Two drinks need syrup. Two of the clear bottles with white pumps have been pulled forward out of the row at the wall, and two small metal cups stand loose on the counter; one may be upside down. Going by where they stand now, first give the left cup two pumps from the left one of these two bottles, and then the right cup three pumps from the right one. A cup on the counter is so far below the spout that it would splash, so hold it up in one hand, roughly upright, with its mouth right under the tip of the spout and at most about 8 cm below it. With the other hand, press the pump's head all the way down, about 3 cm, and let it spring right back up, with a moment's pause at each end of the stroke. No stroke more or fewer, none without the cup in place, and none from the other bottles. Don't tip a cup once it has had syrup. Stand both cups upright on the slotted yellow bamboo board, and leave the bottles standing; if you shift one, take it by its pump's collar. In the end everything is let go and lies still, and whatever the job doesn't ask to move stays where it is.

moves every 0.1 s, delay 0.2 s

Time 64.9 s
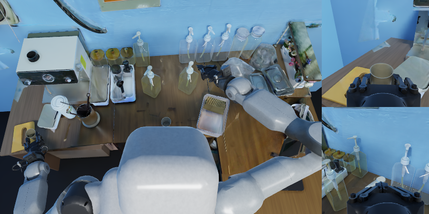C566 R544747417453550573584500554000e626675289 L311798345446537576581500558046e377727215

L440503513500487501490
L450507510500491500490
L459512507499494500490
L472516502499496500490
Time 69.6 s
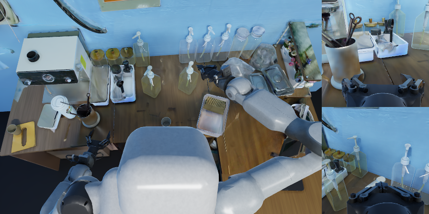C566 R544747417453550573584500554000e626675289 L418803349518538591598501480089e381727209

L567498506501515500500
L567498505501514499500
L567498505500514499500
L568498505500515499500
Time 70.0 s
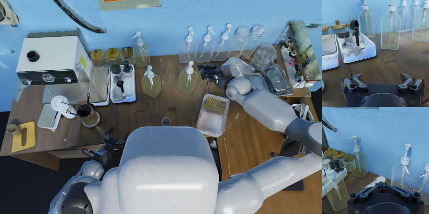C566 R544747417453550573584500554000e626675289 L448804349539538584591501458089e383735217

L568497506501515499500e515527522
L566499506501514500500e518527523
L562501505500513500500
L560500505500513500500
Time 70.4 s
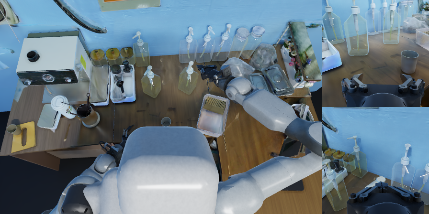C566 R544747417453550573584500554000e626675289 L476803350556538574580500440089e388744225

L544500504500510500500
L528500503500506500500
L511502502
L504501501
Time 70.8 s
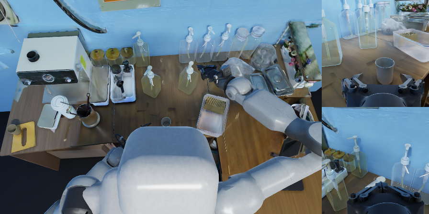C566 R544747417453550573584500554000e626675289 L494803350565538565571500429089e393751233

hold
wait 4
L504502503
L507503507
L513507513
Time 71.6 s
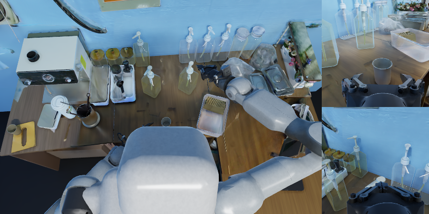C566 R544747417453550573584500554000e626675289 L496804351566538565570500429089e395753236

L517510518
L519511519
L517511519
L512509513500500500460
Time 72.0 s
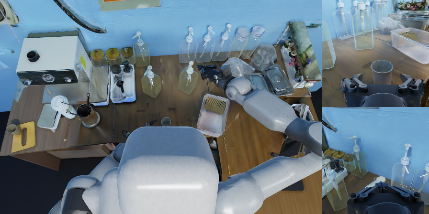C566 R544747417453550573584500554000e626675289 L503807357566538565570500429089e400757240

L507506508500500500460
L503503503500500500460
L501500502500500500460
L500500501500500500460
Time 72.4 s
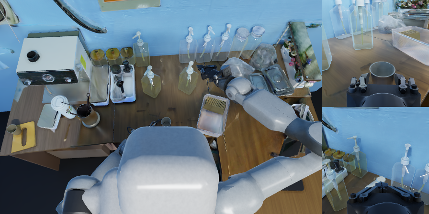C566 R544747417453550573584500554000e626675289 L506810361566538565570500429051e405760244

L500500500500500500460
L500500500500500500460
hold
L501493501
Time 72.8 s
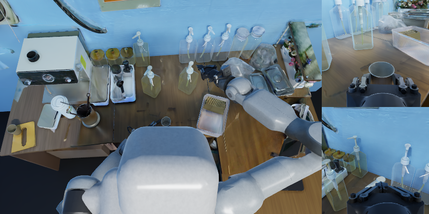C566 R544747417453550573584500554000e626675289 L506810361566538565570500429051e405760245

L502487502
L506473510500502499490
L508463518499504500490
L512458531499506500490
L517460538498507500490
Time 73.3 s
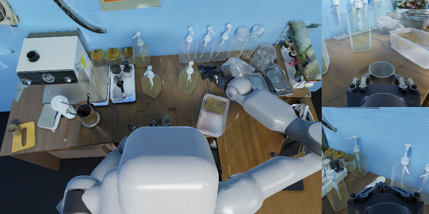C566 R544747417453550573584500554000e626675289 L509803363568541561568499426051e406760250

L520464545497508501490
L523468548496510501490
L523470550496510501490
L521472551496509502490
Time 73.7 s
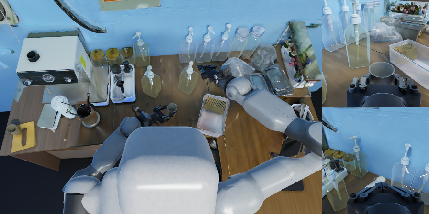C566 R544747417453550573584500554000e626675289 L518789379575544549557495418051e410759271

L520474547496509502490
L519475546496508502490
L513484533497505502490e507472549
L507491522498503501490e501477533
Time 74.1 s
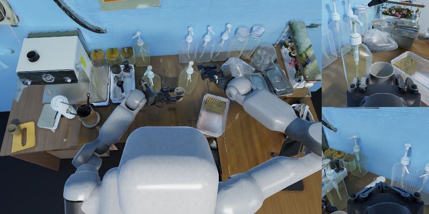C566 R544747417453550573584500554000e626675289 L527779395579548537547491412051e417754295

L501500510
L499500504
hold
hold
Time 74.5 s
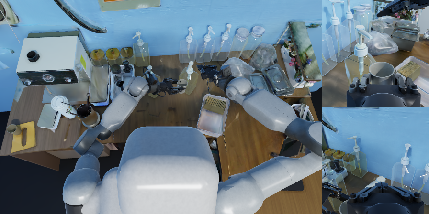C566 R544747417453550573584500554000e626675289 L530775402580551533543490410051e419746307

hold
R498501503 L502499502
R496502506 L503499505
R492505511 L506498511
R489506516 L508497516e504486517
R488507516 L508497517e503484519
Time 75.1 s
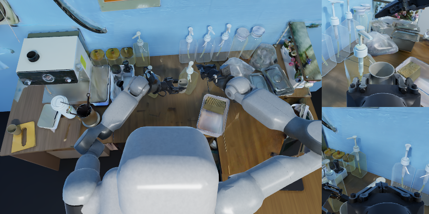C566 R543748420453550573584500554000e624675292 L531775404580550533543489410051e420745309

R488506515 L505499517
R491505510 L503501512
R494502506 L503500507
R499511500499501500500 L501500504e496491507
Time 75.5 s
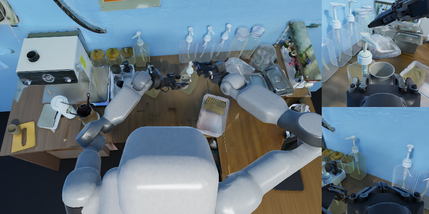C566 R539750425453550573584500554000e621675298 L535774410580550533543490410051e422740315

R502521496498501499500 Le492490507
R503529493497500499500 L497501502
R503530494 L498501501
R505540490496500498500
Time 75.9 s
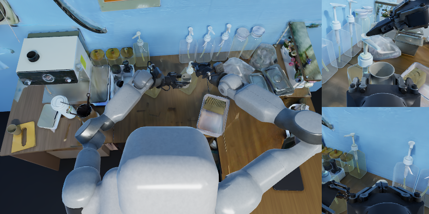C566 R538753426453549573584500554000e620677300 L535774410580550532543489410051e422738317

R506547486494500497500 Le494493504
R507544485493500497500 Le492491505
R508542483493500497500 L498500501
R508535485494500497500
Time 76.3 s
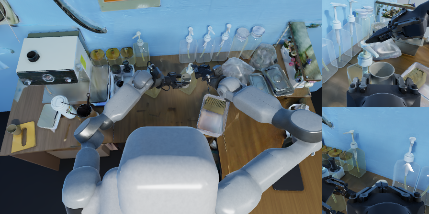C566 R539760426453550573584500554000e619679301 L535774411580550533543490410051e421737317

R508532485494500497500
R508531486494500497500
R508531486494501497500
R508531485494501497500
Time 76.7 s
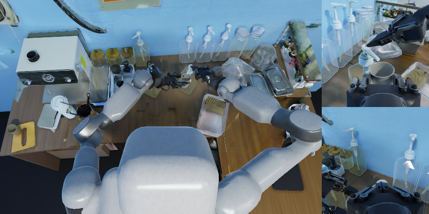C566 R539761426453550573584501554000e619679301 L535774410580550533543490410051e420736318

R507531485494500497500
R507531485494500497500
R508531485494500497500
R508534484494500497500
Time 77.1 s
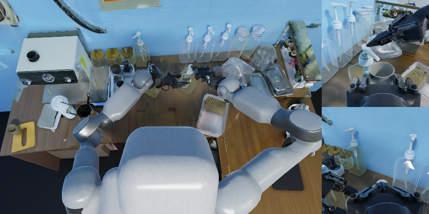C566 R539761426453550573584501554000e619679301 L535774411580550533543490410051e420736318

R509537483494500497500
R509537483494500497500
R509536483494500496500
R509536483493500496500
R509536483493501496500
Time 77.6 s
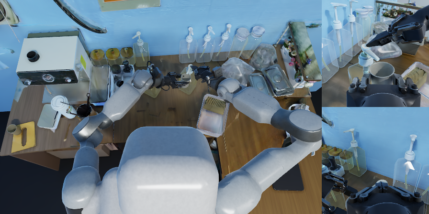C566 R538761426452549573584500554000e619679302 L535774411580550533543490410051e420735318

R509536483493501497500
R508536482493500497500
R508536482493500497500
R509536483493500496500
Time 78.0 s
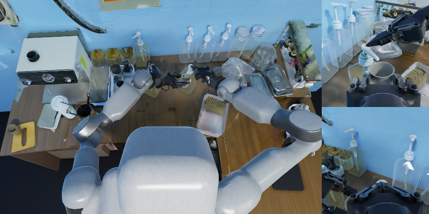C566 R539761426453549574584500554000e619679302 L535774411580550533543490410051e420735318

R509536483493500496500
R506516489495500497500
R503496495497500498500
R501485498498500499500
R500480500499501500500
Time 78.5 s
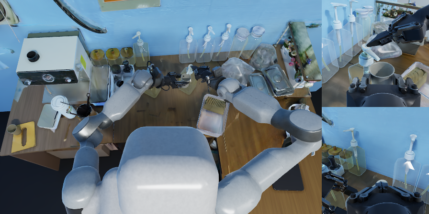C566 R539759426453550573584500554000e619679301 L535774411580550533543490410051e420735318

R500485500 Le494491505
R500488499500500500500 Le493489506
R500491500
R500496500
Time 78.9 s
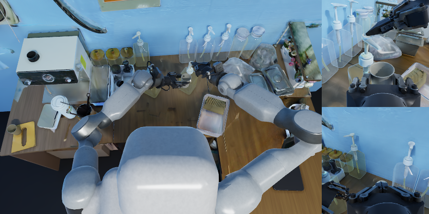C566 R539752426454550573584500554000e620676300 L535774411580550533543490410051e419734319

hold
L501502499
R501508497499500500500
R502517494498500500500
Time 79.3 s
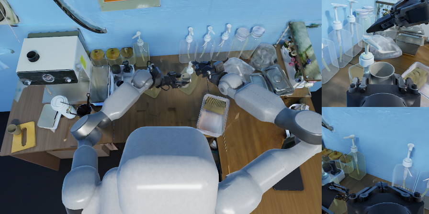C566 R539752426454550573584500554000e620676299 L535774410580550532543490410051e418733320

R503527492497500499500 L499499502
R505532492497500498500
R506543489496500498500 Le495491505
R507550486495500497500 Le494490505
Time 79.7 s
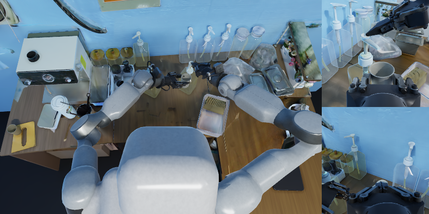C566 R538755426453549573584500554000e620677300 L535774411580550533543490410051e418732320

R508549484493500497500 L498501500
R510546482493500496500
R510540483493500497500
R509537483493501497500
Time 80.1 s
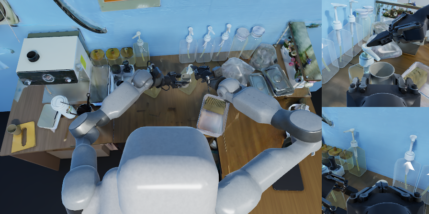C566 R538761426453549573584500554000e619680301 L535774411580550533543490410051e417731321

R509537483493501496500
R509537483493501496500
R509537483493500496500
R509537483493500496500
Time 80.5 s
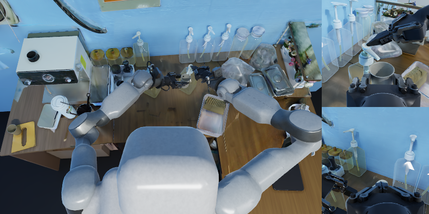C566 R538761426453548574584500554000e619680301 L535774411580550533543490410051e417731321

R509537483493500497500
R509537483493500497500
R510537483493500496500
R510537482493501496500
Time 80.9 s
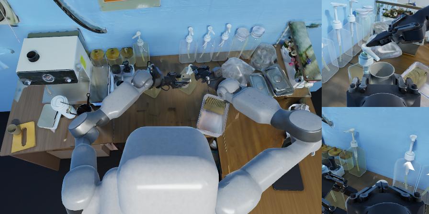C566 R538761426452548574584500554000e619680301 L535774411580550533543490410051e417730321

R509537482493501496500
R509537482492500496500
R509537483492500497500
R506517489494500497500
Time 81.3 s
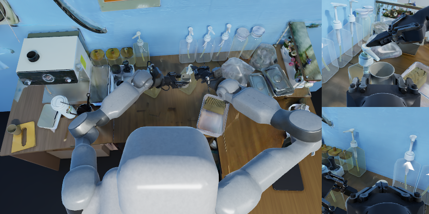C566 R538761426453548574584500554000e619680301 L535774411580550533543490410051e417730321

R503497494497500498500
R502485498
R501481500499501500500
R500484501 Le497492504
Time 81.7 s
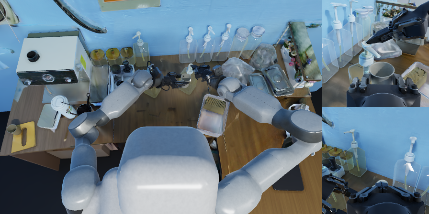C566 R538758426453549573584500554000e619678301 L535774411580550533543490410051e416730321

R500489500 Le496491505
R500491501
R500494501
hold
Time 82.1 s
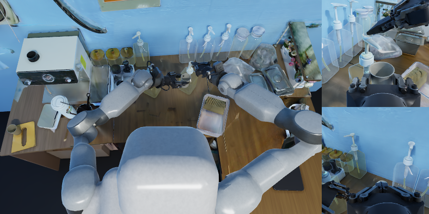C566 R538752426454551573584500554000e620676300 L535774411580550533543490410051e416729322

hold
R501510496
R503519494499500499500
R504530492498500499500
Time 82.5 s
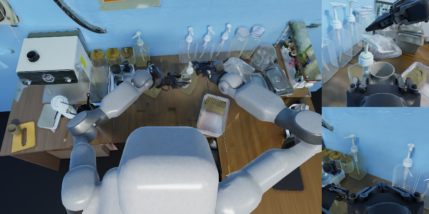C566 R538751426453550573584500554000e620676299 L535774410580550532543490410051e416728322

R504533492497500499500
R506544488495500497500 Le497493504
R507550486495500497500 Le497492504
R508549483494500497500
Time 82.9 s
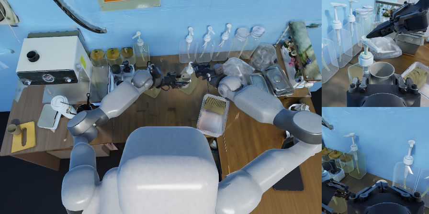C566 R539757426453549574584500554000e620678300 L535774410580550533543489410051e415728323

R510548481493500496500
R509542482493500496500
R509539482493500496500
R509538482493500496500
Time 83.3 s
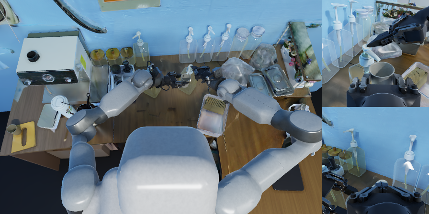C566 R539761426453548574584500554000e619680301 L535774411580550533543490410051e415727323

R509538482493500496500
R509539482493500496500
R509539482492500497500
R509538482492500497500
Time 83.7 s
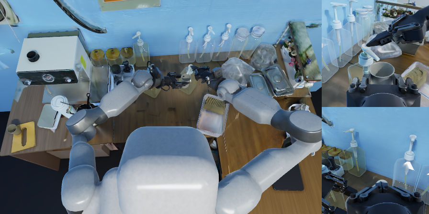C566 R539761426453548574584500554000e619680301 L535774410580550533543490410051e415726323

R509538482493500496500
R509539482493500496500
R509539482493500496500
R506518489495500497500
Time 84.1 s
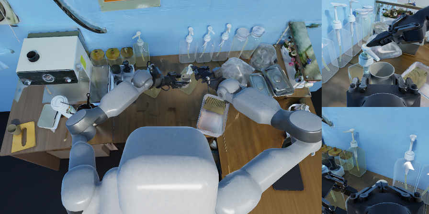C566 R539761426453548574584500554000e619680301 L535774411580550533543490410051e415726323

R503497495496500498500
R501486498497500499500
R500480501499500500500
R500484500
R500488500500500499500
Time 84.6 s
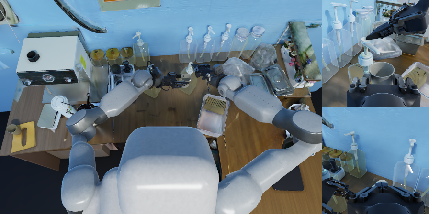C566 R538755426453549573584500554000e620678300 L535774411580550533543490410051e415726323

R500492501
R500496501
hold
hold
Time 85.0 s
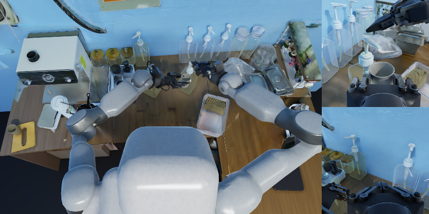C566 R538751426453550573584500554000e620676299 L535774411580550533543490410051e414726323

R504494497 L496501493
R507489494 L491501486
R519484484 L480503473500497500490
R529481473 L471504463500495500490
R543485464500501501540 L462504458500493500490
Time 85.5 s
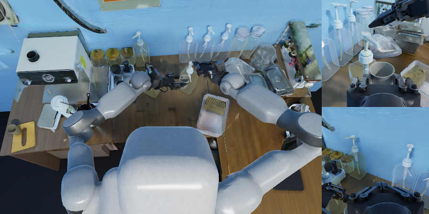C566 R540749424453550573584500554000e622676295 L531774408579550534545491411051e409727320

R550490459500502501540 L457503459500491500490
R551494459500502501540 L453503460501490500490e452499454
R546494461500501501540 L452504461501490500490e454493453
R533495475500502501540 L451506461501489500490
